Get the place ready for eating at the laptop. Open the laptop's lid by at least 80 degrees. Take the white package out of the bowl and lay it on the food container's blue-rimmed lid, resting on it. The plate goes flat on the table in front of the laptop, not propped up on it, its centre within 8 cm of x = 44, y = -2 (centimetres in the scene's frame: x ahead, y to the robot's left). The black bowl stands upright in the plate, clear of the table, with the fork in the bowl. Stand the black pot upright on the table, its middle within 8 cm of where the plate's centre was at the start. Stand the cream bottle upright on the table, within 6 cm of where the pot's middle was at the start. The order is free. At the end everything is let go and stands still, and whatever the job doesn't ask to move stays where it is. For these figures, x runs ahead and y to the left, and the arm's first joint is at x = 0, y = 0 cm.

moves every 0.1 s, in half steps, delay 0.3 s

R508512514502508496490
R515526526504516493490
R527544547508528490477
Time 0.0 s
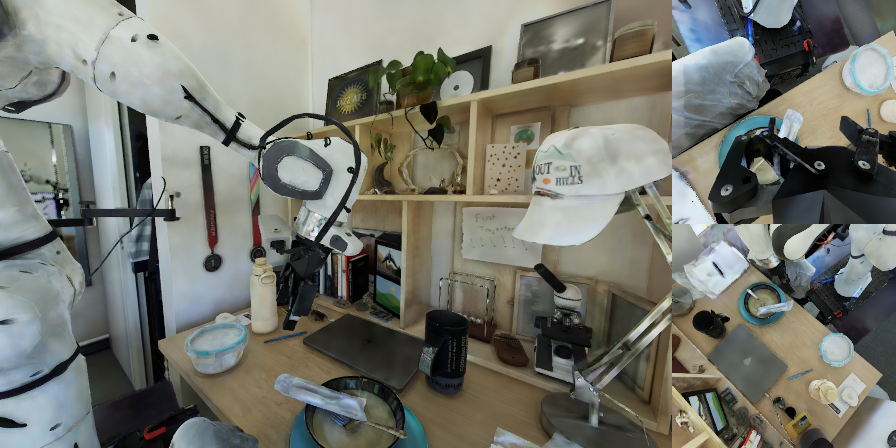C507 R472562374462592505470483594088e393455336

R531558560509538487484
R525552555508534490486
R526554557508536490479
R528556561508538489484
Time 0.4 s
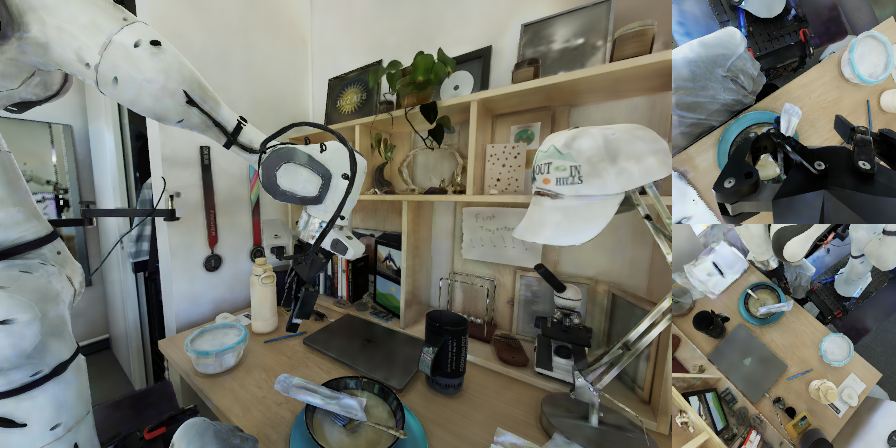C507 R476566379467594511478481596066e394455337

R525546555508534489487
R526552557508536489489
R530554562509538487492
R526546553508534490492
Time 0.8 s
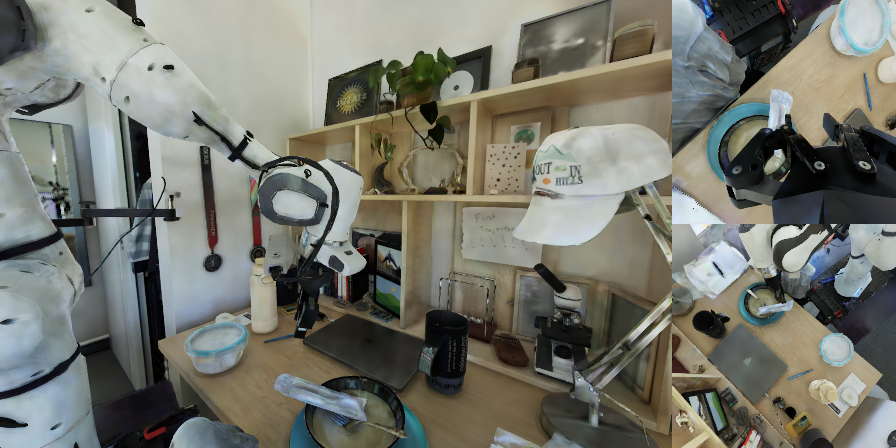C507 R480574387475595520493478597045e397455339

R527552556506536489500
R530556557508538489500
R527548551508534490500
R528554554508536489500
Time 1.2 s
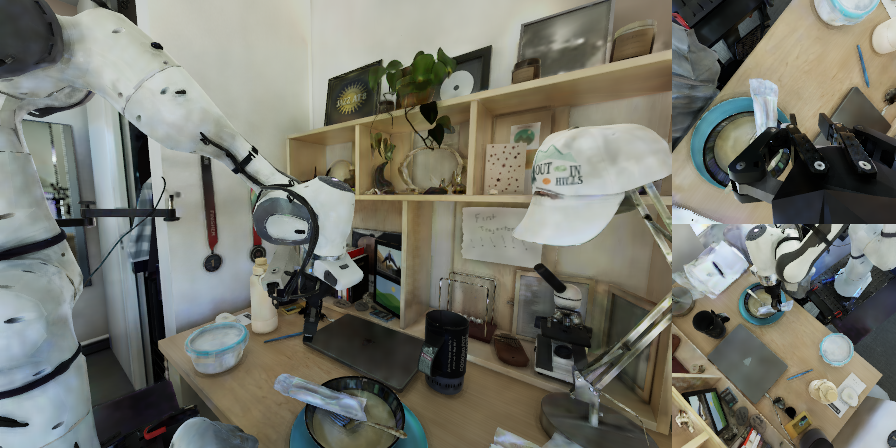C507 R485581394484595527507474596037e400455342

R533556557507538488500
R528548549506534489500
R529554552506536489500
R534558555507538488500
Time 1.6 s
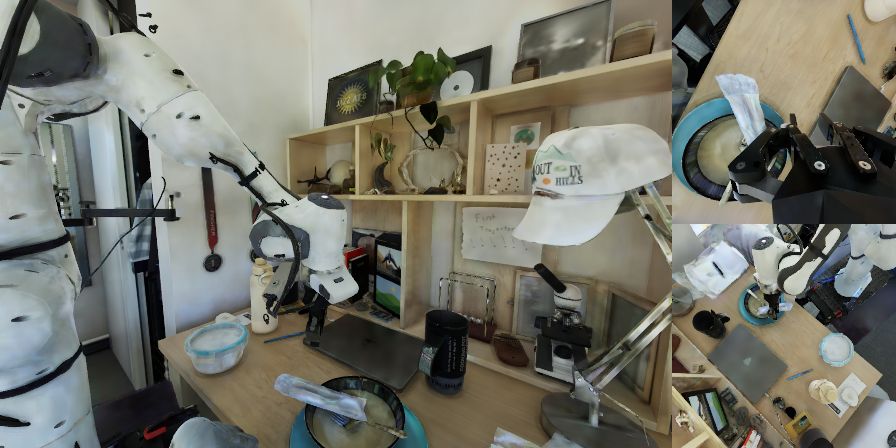C507 R489589402496594533522468592037e405456347

R530550546506532489500
R532556549507532488500
R542556557508534486500
R541548550507530488500
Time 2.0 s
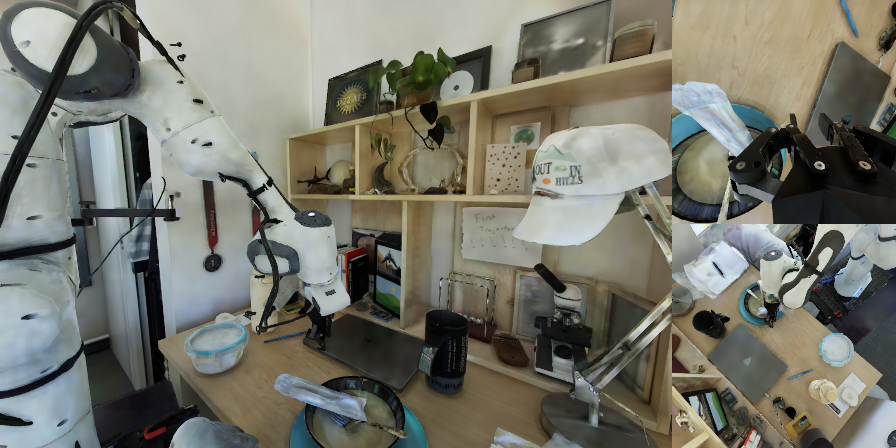C507 R493596410507593536536464586037e410458354

R541550550505526487500
R541546545504524489500
R541542543506522489500
R539538537505520491500
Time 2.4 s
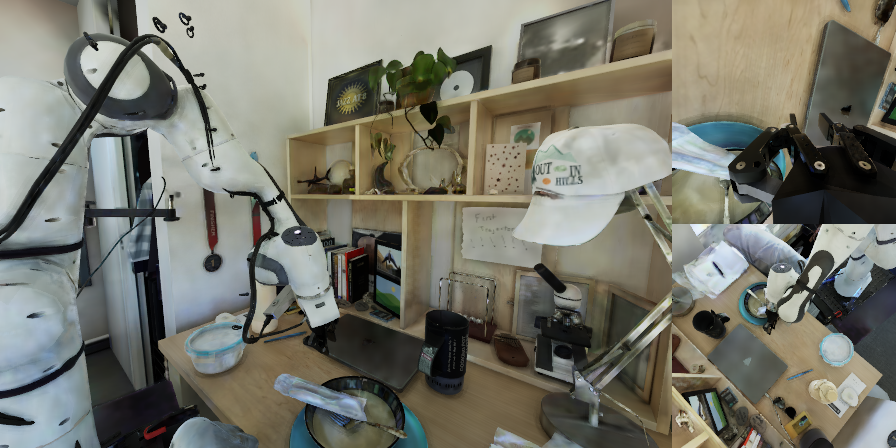C507 R496603417518591538548458577037e416462363

R535528528502514492500
R531524522502512492500
R529518518501510494500
R524514518501510494500
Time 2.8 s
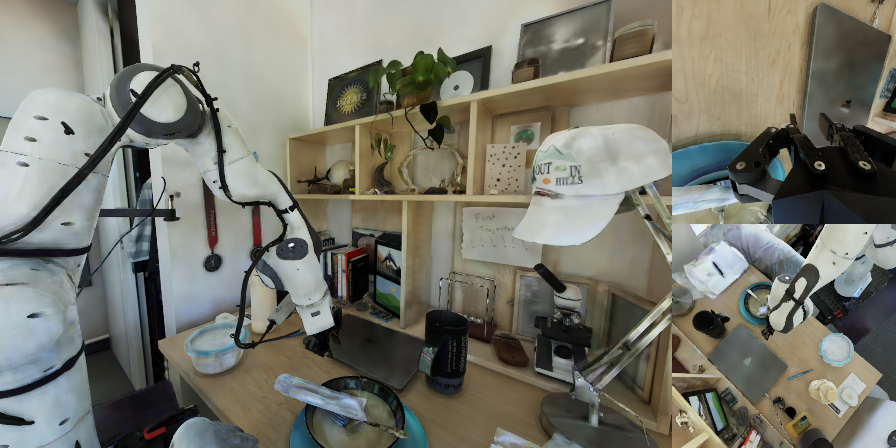C507 R499609422525589538554454571037e421466369

R523514517499510493500
R520514518499508493500
R517514519499508493500
R518512512498506495500
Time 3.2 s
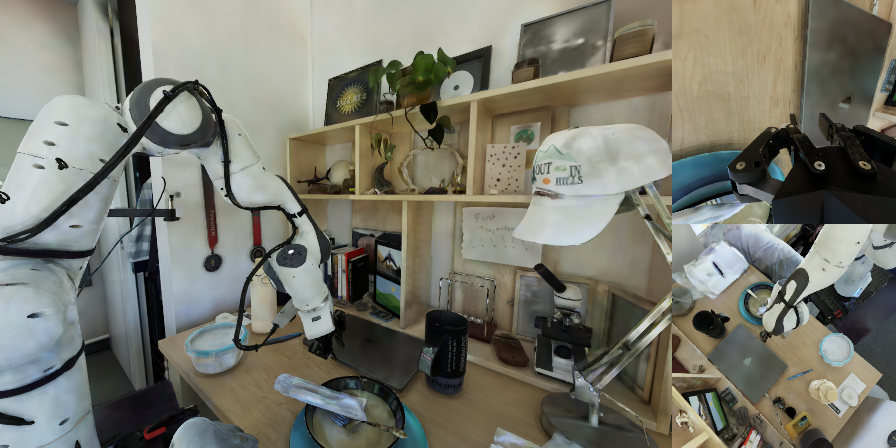C507 R501611424529588538557452567037e424469373

R518508505498504495500
R517504502
R514500499
R513498498
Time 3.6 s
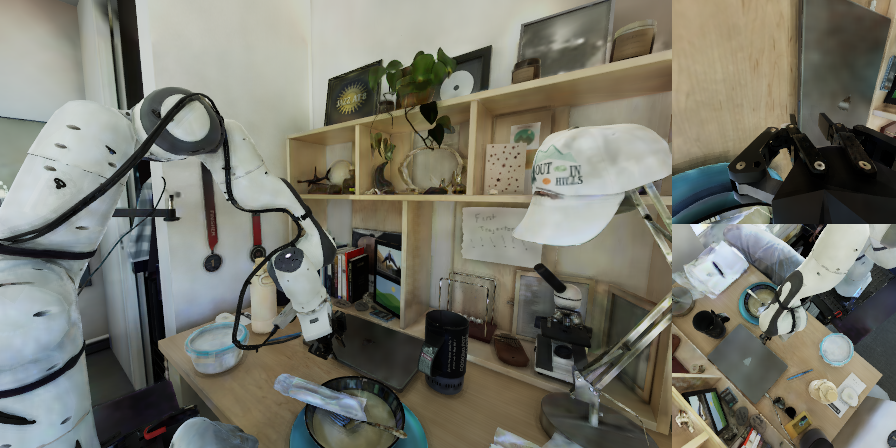C507 R502613427531587538558451565037e425471375

R512498500
R510500499
R505500498
hold
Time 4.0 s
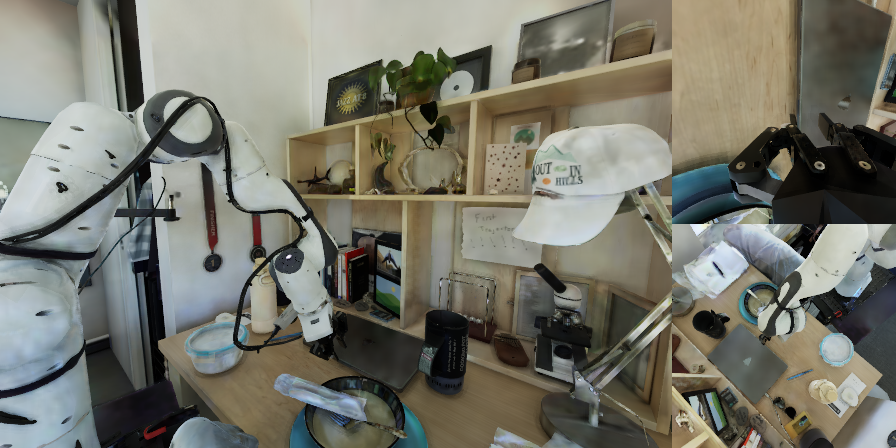C507 R503613426532587538558450565037e426472376

hold
hold
hold
hold
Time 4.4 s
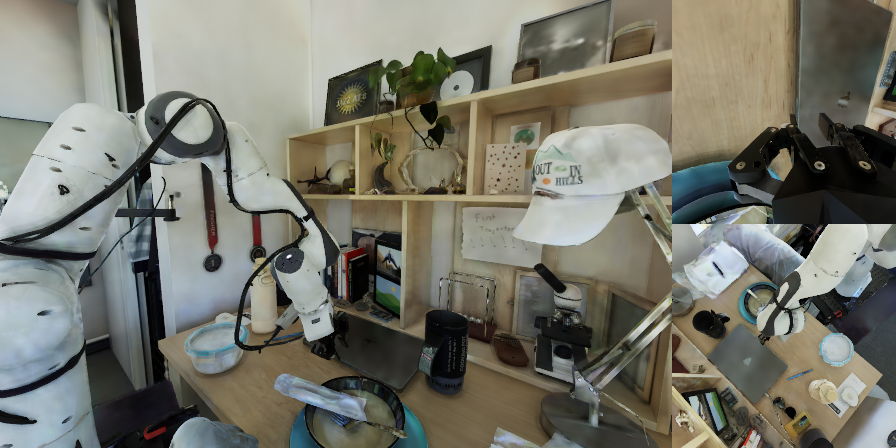C507 R504613426533587537558450565037e426472377

R504510505
R510520508
R514530512
R517536514
R516534516
R515530515
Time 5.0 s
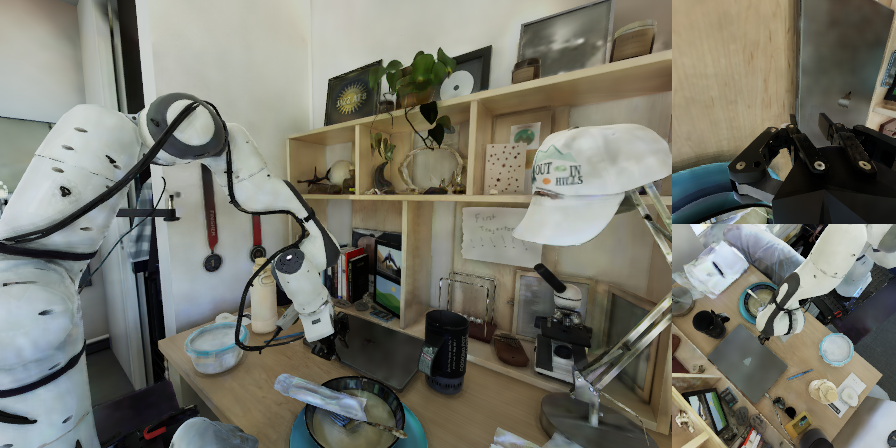C507 R504614427533587536558451565037e427473378

R510522515
R508518514
R507514513
R505514512
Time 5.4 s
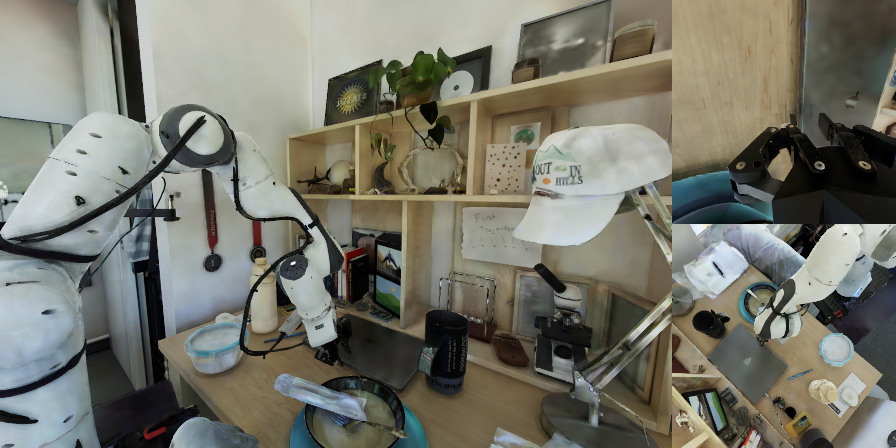C507 R506619427533587535558452566037e429476381

R505514512
R505514512
R504514514
R504514514
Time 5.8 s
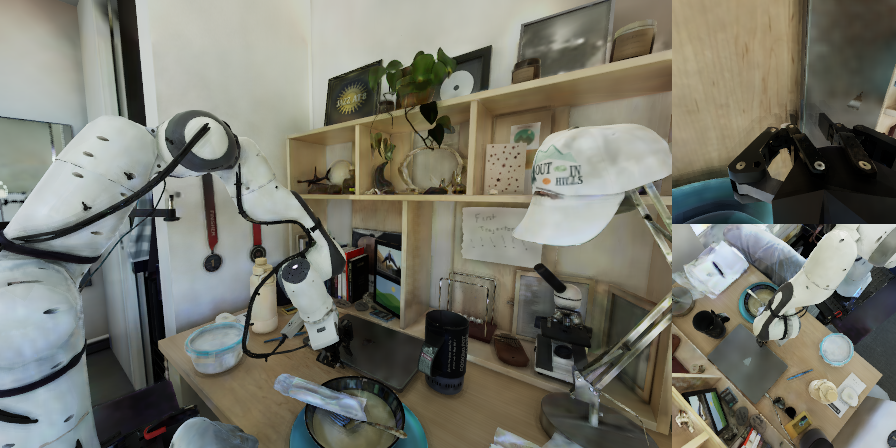C507 R507621428534587535558451566037e430478382

R507512517
R510512519
R511512522
R513514523
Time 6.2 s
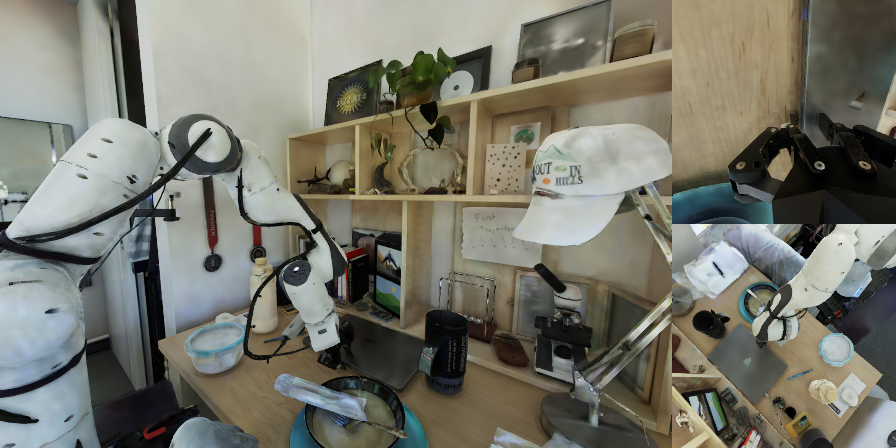C507 R508622429534587535558451565037e430479383

R514512524
R518510530
R519498531
R519486531
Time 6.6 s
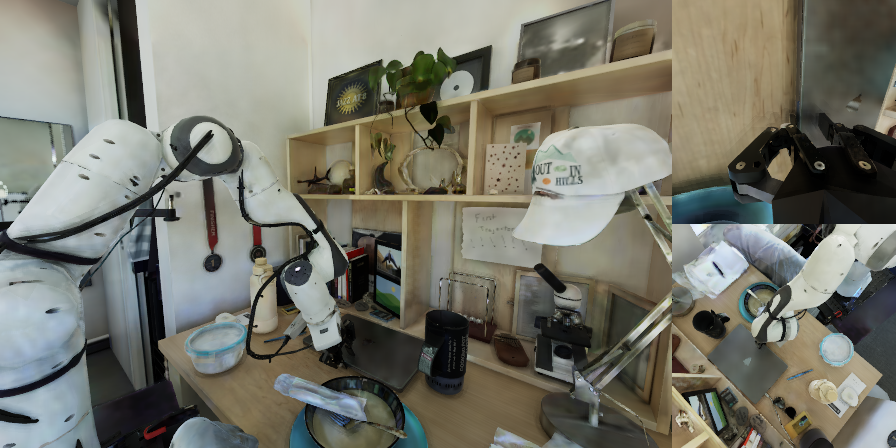C507 R509622430534587535557451566038e430480384

R521474532505500503500
R521460532508500502500
R521448532509500500500
R523434533512500500500
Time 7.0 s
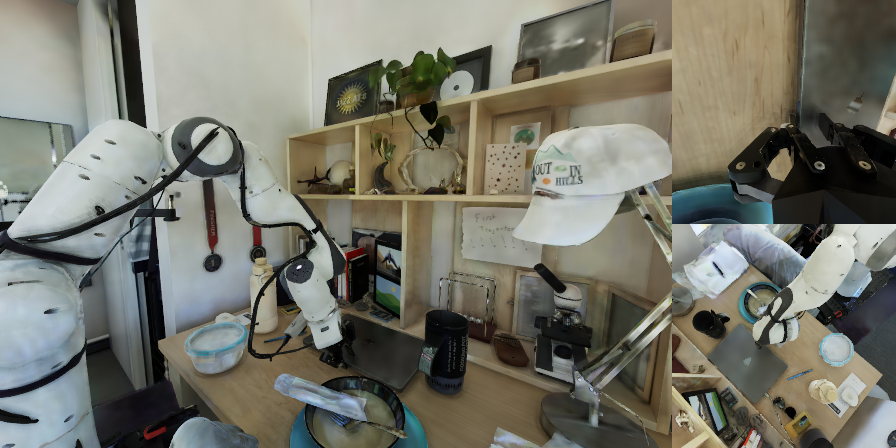C507 R509622430533588533557453567038e431480384

R524418536514500496500
R526400537517500493500
R526384539521500491500
R527374542522500489500
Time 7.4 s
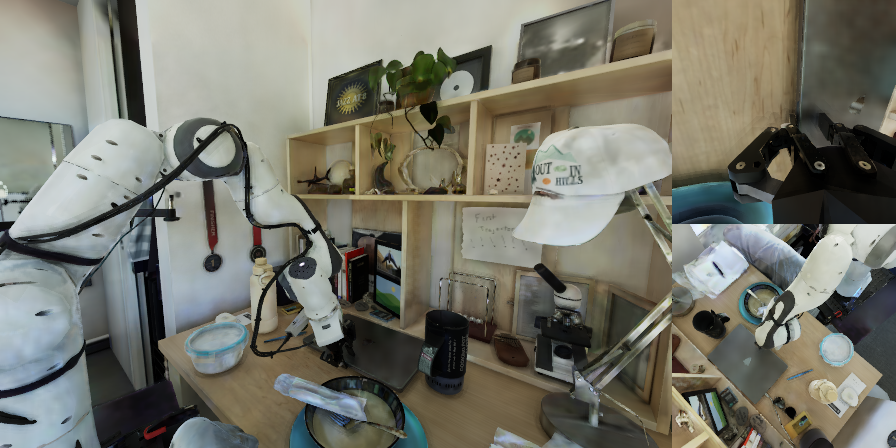C507 R509621430532589532558455568038e431479382

R531364547525500488500
R536358551526500487500
R541354559529498484500
R537374557526498487500
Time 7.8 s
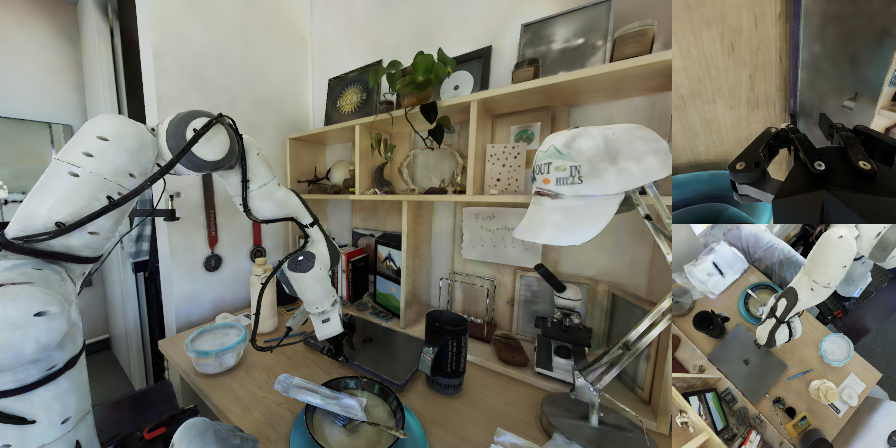C507 R510614430534588534557452567038e429476379

R542374561526496485500
R546372566526496485500
R551366573530496482500
R549382570526494485493
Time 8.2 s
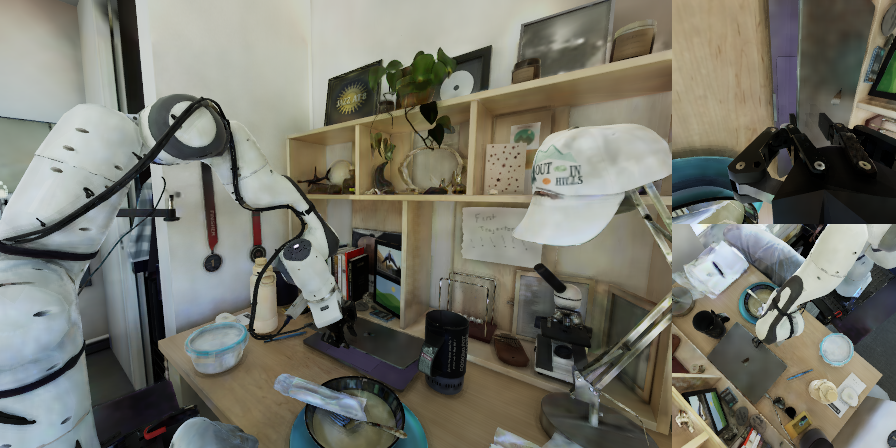C507 R511605432537585537556447564038e426472376

R555376578529494484493
R561374585530494482495
R568372596530494482500
R559396584526494485500
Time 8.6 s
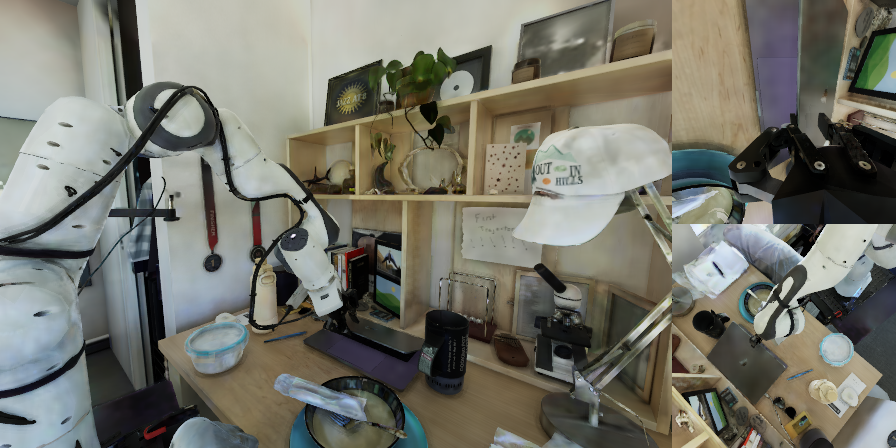C507 R513596434541581541554442561031e423469373

R558400586526494487500
R560406587523494487500
R566404595523494487500
R571410600523494487500
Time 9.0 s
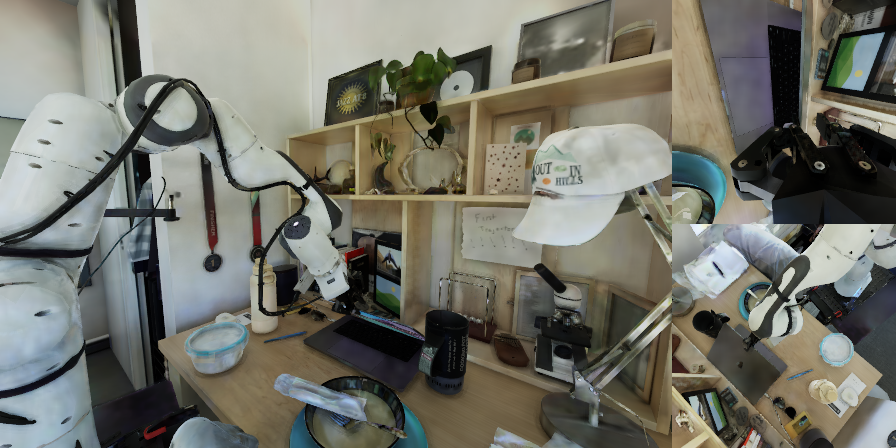C507 R520584442547575547550434556031e421468372

R574420602523494487500
R561440588518496492500
R563450589518496492500
R567456594518496492500
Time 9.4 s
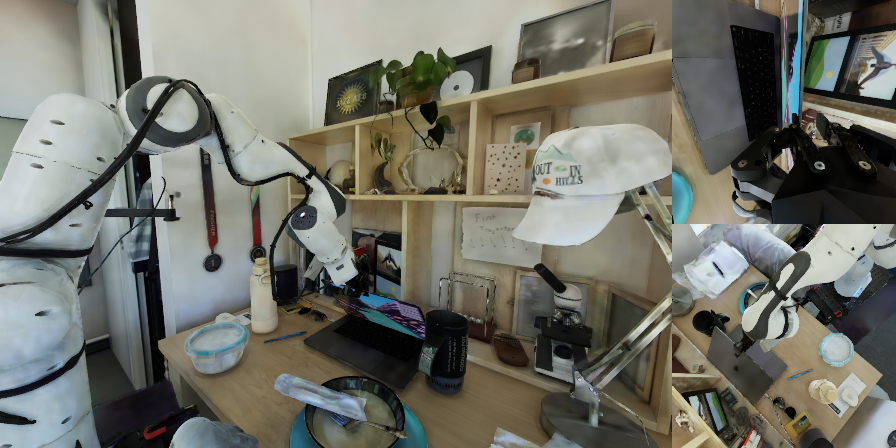C507 R528573451551568553545427552031e422468373

R559464584517496493500
R561470585517496493500
R556478581516496495500
R554482577516498495500
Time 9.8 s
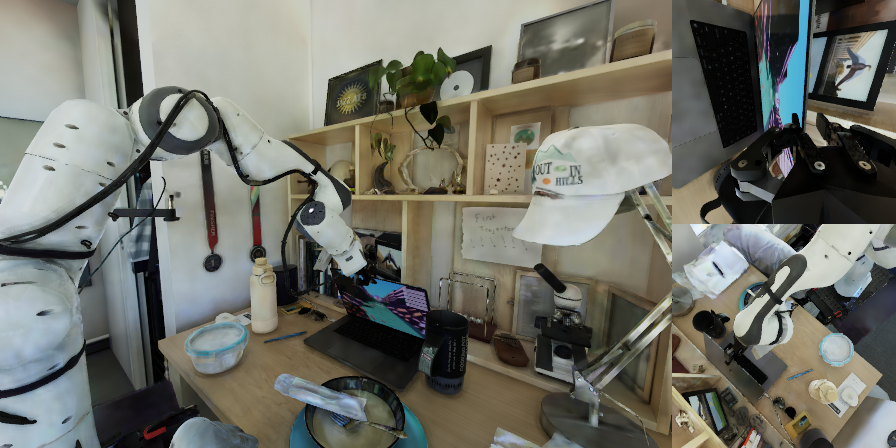C507 R535567459553563556541423549031e425471376

R547486569515498497500
R542490561513498498500
R536492556510496499500
R532494549509496500500
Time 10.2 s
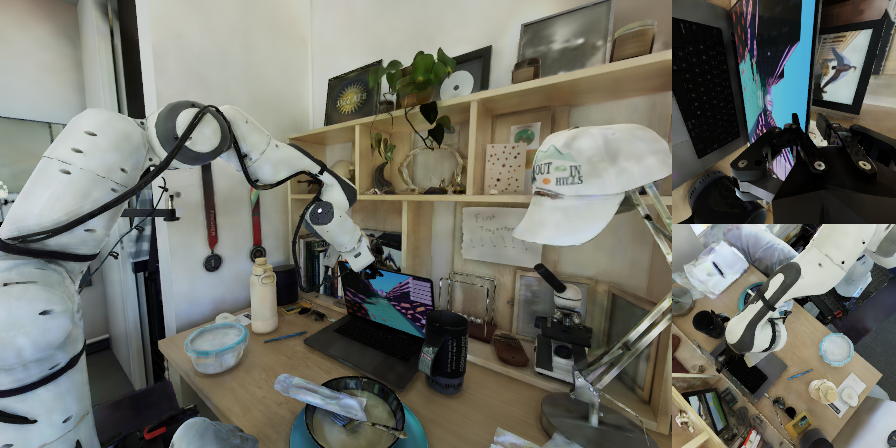C507 R541565466555559559538419545031e428475380

R528496545509496500500
R525496541509498500500
R522496539508498502500
R522498539508498502500
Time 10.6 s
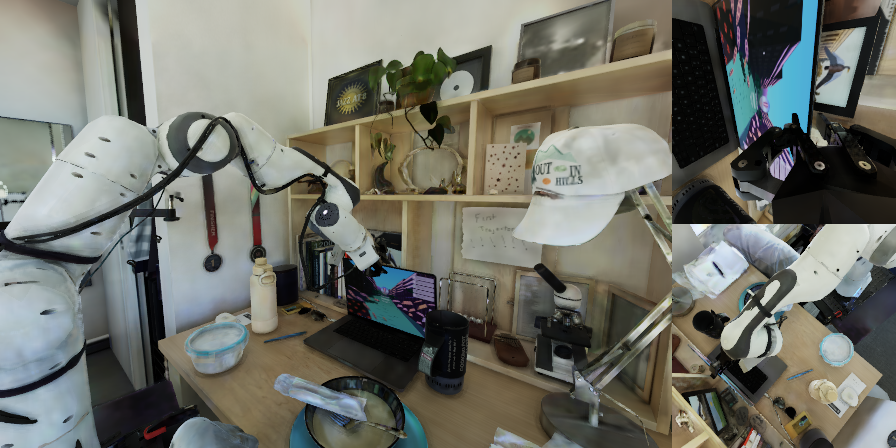C507 R545564471556557560537418544031e430479382

R519498536508498502500
R515498531508498502500
R511498526506496501500
R508498523505496503500
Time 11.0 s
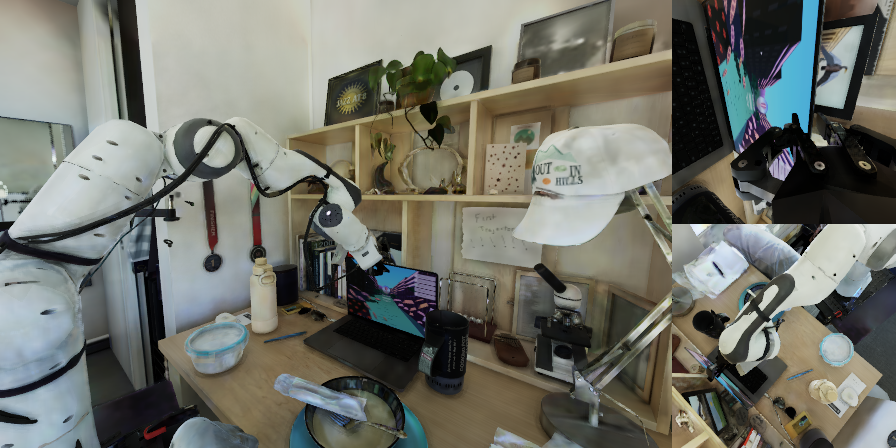C507 R547564473557556560536417543031e431481384

R505498521505496503500
R506498519505498503500
R504498518505498503500
R500498516505498503500
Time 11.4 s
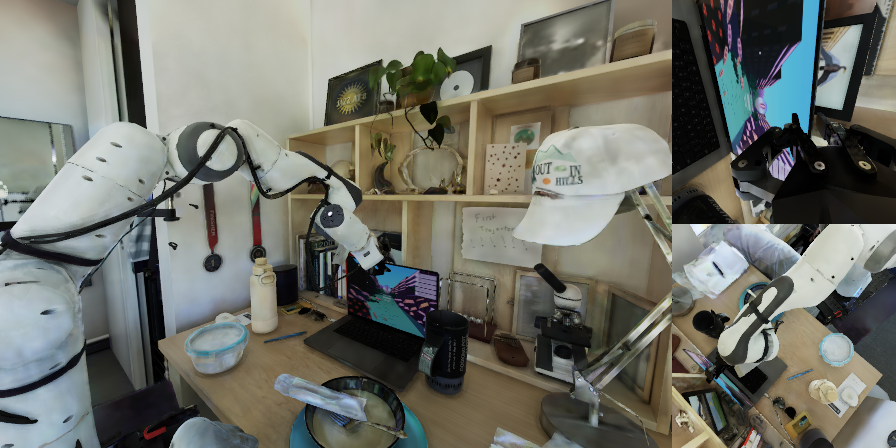C507 R548564474557556561536417543031e432482385

R500498513
R499498511
R497498510
R496498507
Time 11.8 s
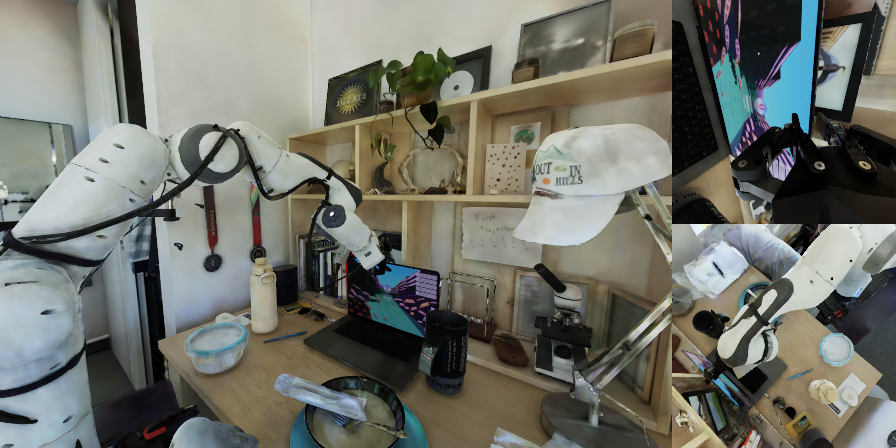C507 R549564476556556561537417542031e432482385

R495498504
R497498501
R499498497
R501498494
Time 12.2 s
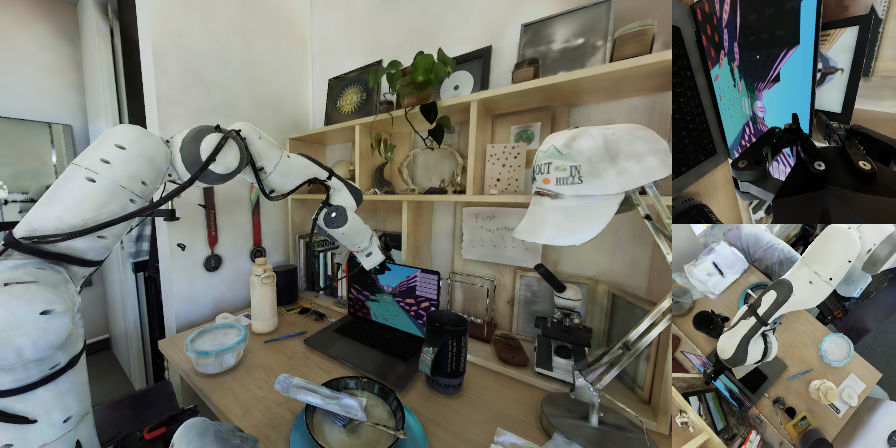C507 R549564477555555563537417541031e433483385

R502500492
R502500492
R502500492
R502500492
R501500494
R501500494
R501500494
R501500494
R501500494
R501500494
R487486477
R474472463
R461468438496500503500
R445468417494498503500
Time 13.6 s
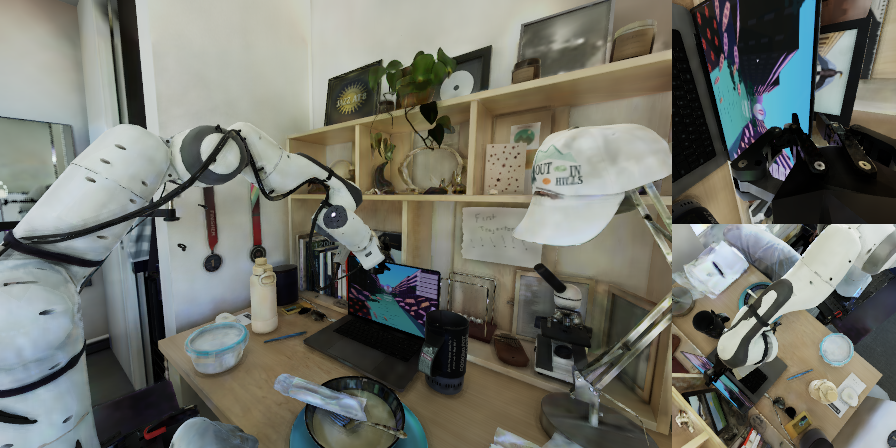C507 R549564477555555563537416541031e432482384

R445478429494498503500
R450500420491496509518
R456520417488494514518
R462536406488494518515
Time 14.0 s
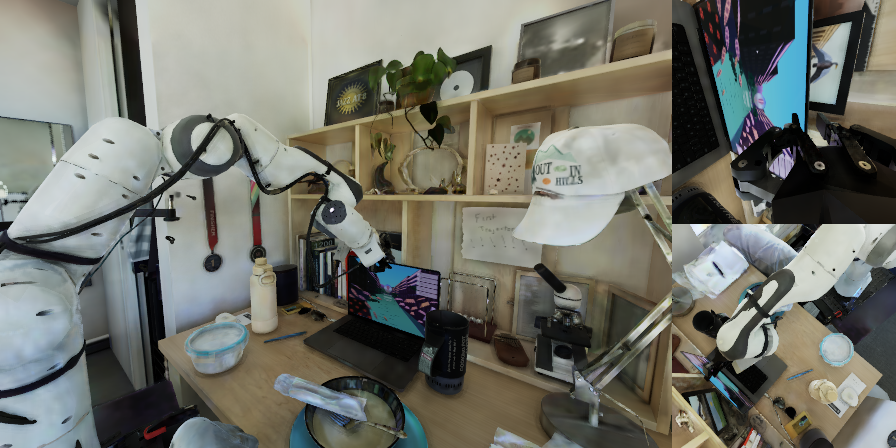C507 R548559469556556561538417540031e431478381

R463532430491494516506
R461532429492494519515
R462530424492496519515
R463534414490496522512
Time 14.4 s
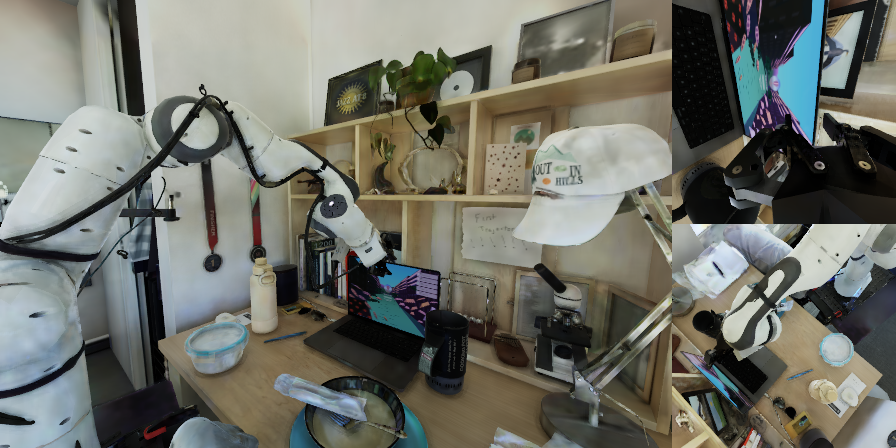C507 R547562458553562558541421546049e428473375

R463526430493496517500
R465526426492496519514
R465528422492496519514
R466532411489496521512
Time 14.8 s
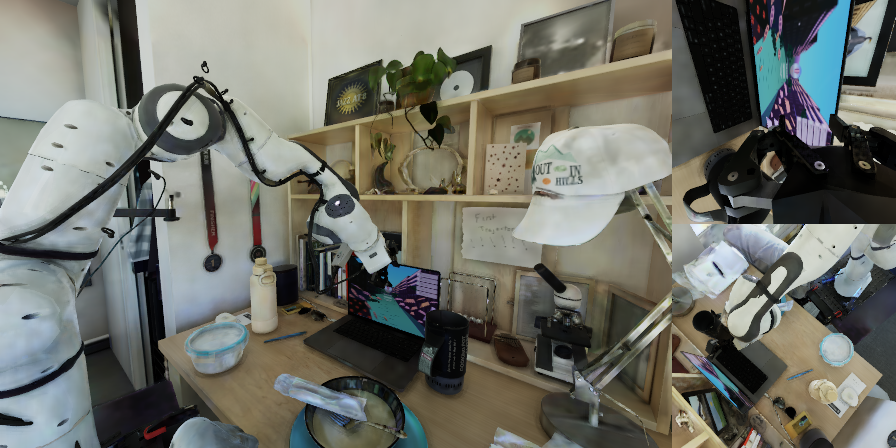C507 R546567447548568555546427550064e428471372

R467524427493498517500
R468524425492498519510
R467526423492498519510
R466530413490498522507
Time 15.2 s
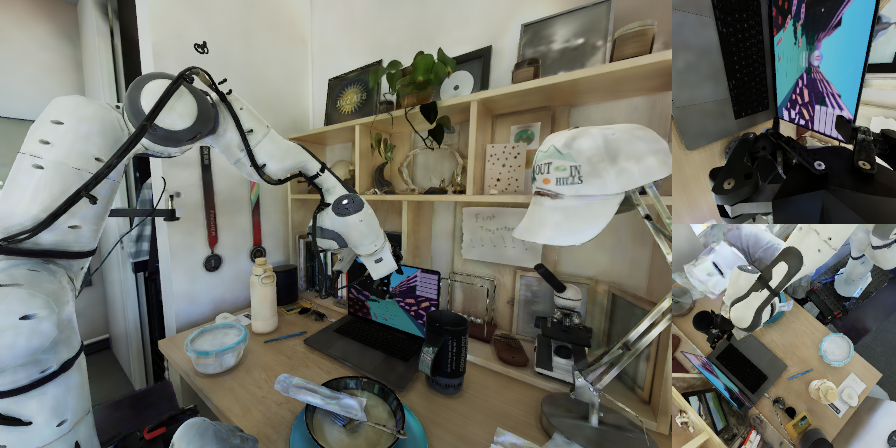C507 R545571436543574552550433555079e427469368

R468524430493498517500
R469524428492498519500
R468524425492498519500
R469530415489498521500
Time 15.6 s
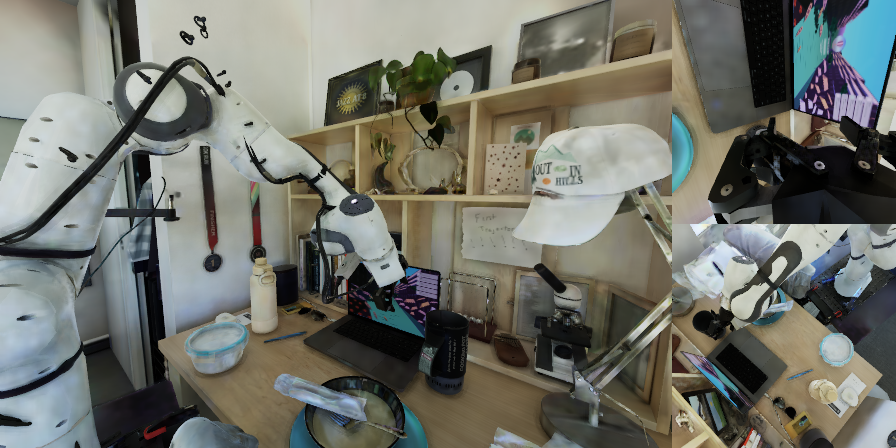C507 R545576425538579548554439558088e427468366

R470522434493498517500
R470522429493500517500
R470524426492500519500
R471528416491498520500
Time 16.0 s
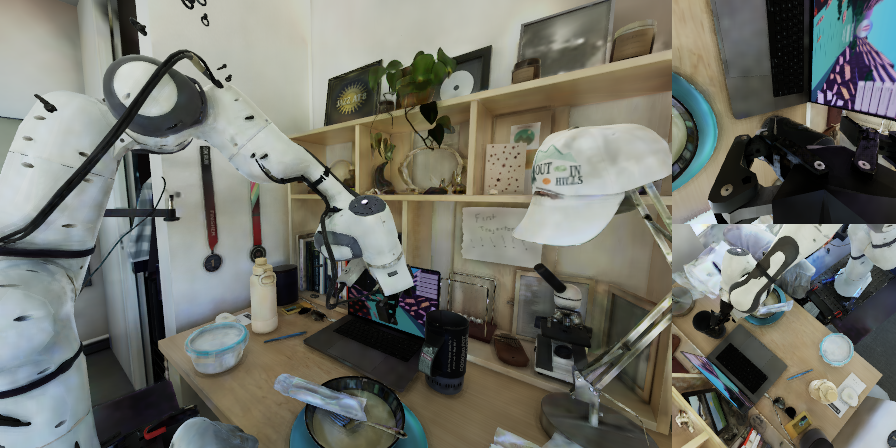C507 R544580414532584543558446562088e427467364

R472520435493498517500
R474522431493500517500
R473526428490500518500
R474532418489500521500
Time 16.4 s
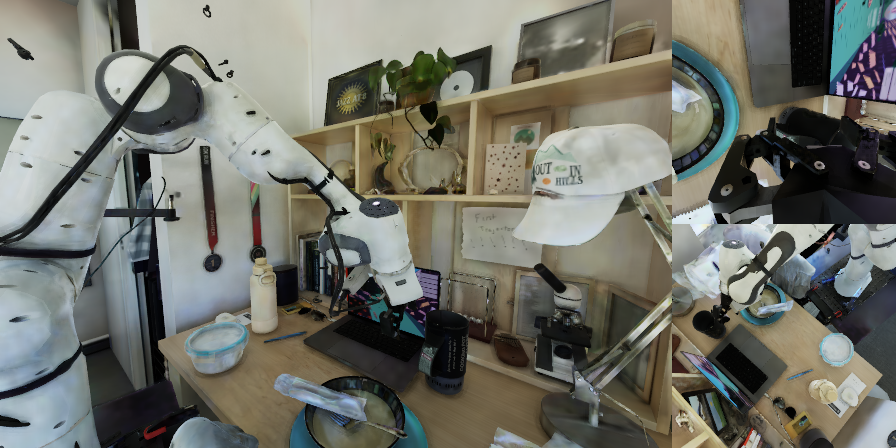C507 R543584403526588540561453564088e428467362

R477526437490500518500
R480528432490500518500
R484532430490500518500
R485540419489500521500
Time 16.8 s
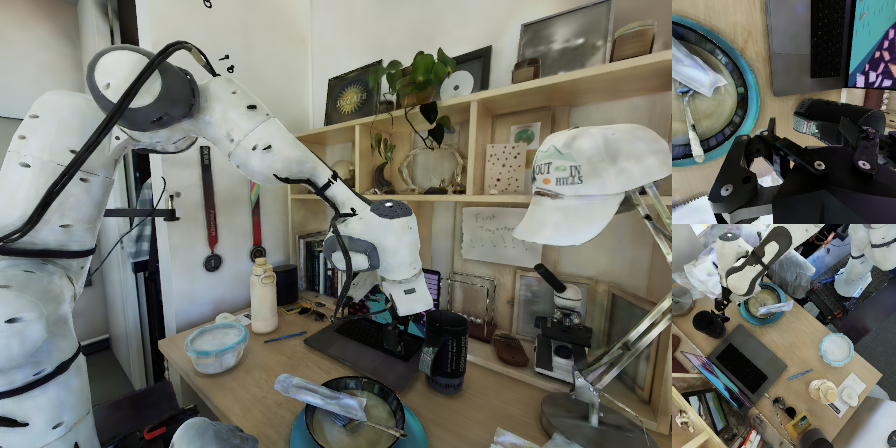C507 R542587393520591535563461567088e429467360

R489532437491500516500
R493532433490500518500
R496532432489500517500
R496536420487500520500
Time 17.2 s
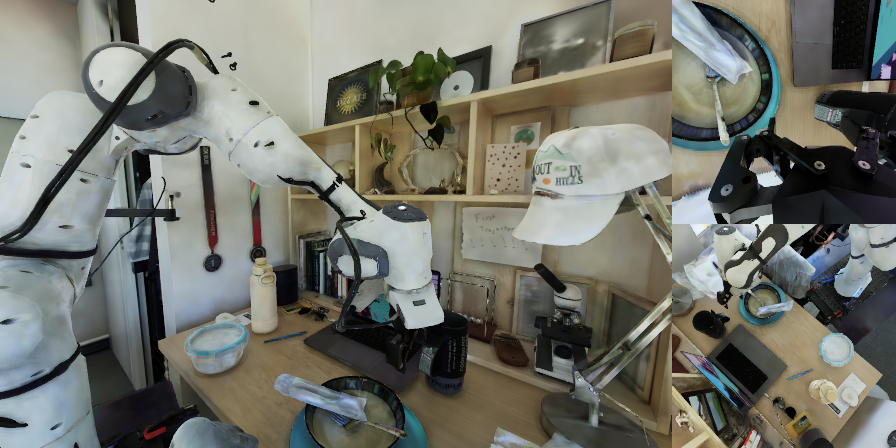C507 R540592380513594530566469569088e431468358

R500528438490500515500
R499530436489500517500
R499532431489500517500
R498536419487500520500
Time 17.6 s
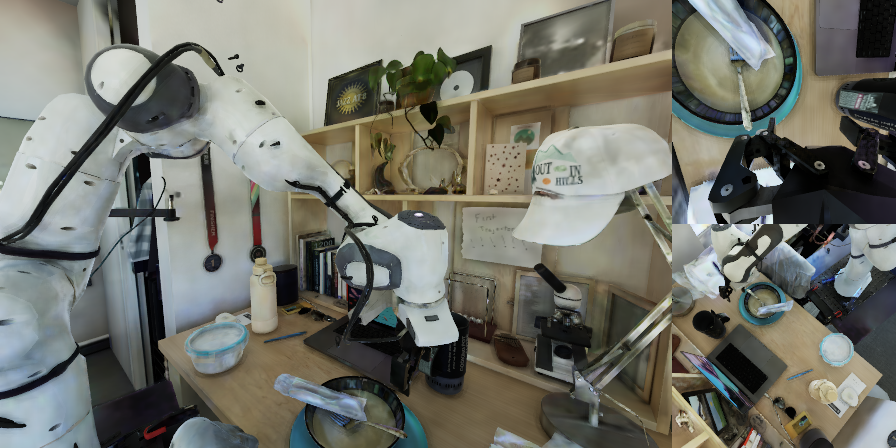C507 R539596371507596526567476570088e434470358

R500528436490500518500
R501528435489500517500
R501528439490500515500
R499526440490498515500
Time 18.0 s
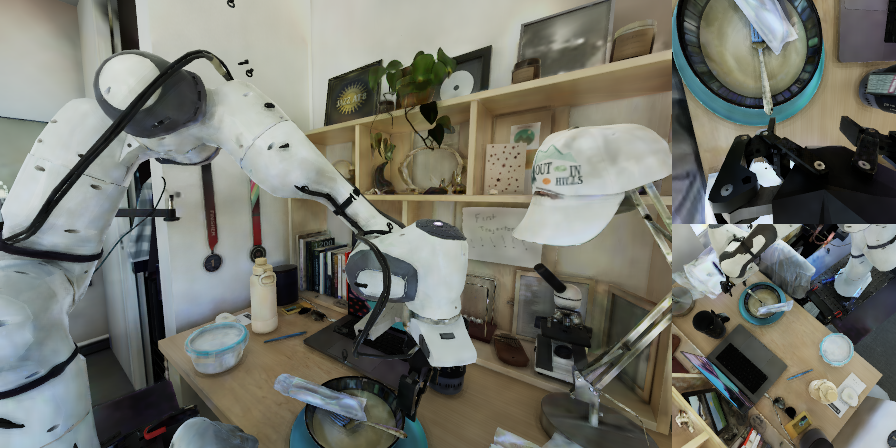C507 R538600360500598521568485571088e438472357

R499524443490500515500
R499518456492498514500
R501514464493498512500
R500512470494498511500
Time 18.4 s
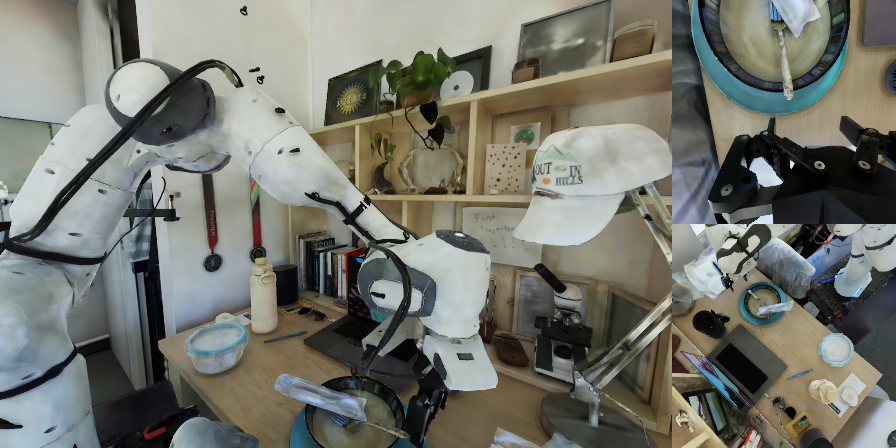C507 R538604351495599516569491572088e442475357

R501510473495498509500
R500508475495500509500
R499508477496500507500
R498506478496498507500
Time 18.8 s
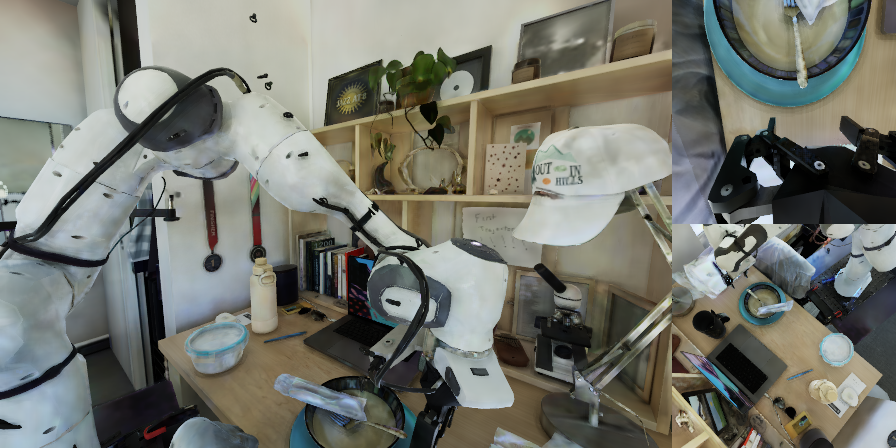C507 R538606347491599514569496572088e444478356

R498506478496498507500
R498504483496498507500
R498502487496498507500
R498500492497498505500
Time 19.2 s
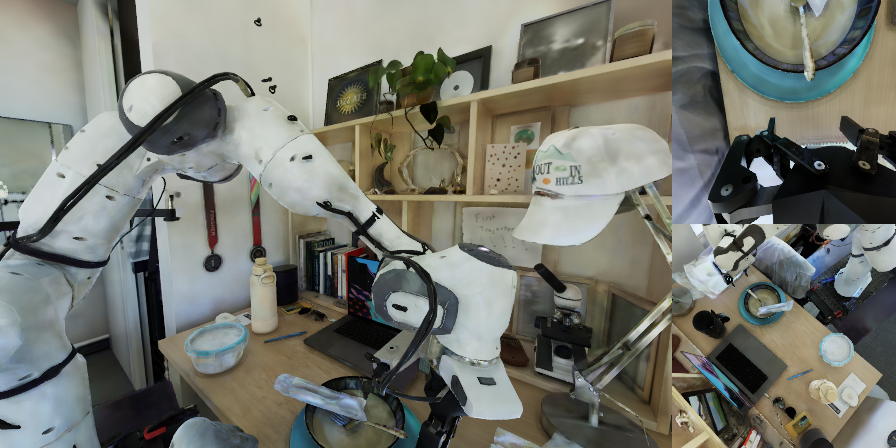C507 R538607344490599513569498572088e446479356

R498500495
R497498496
R497498496
R497498496
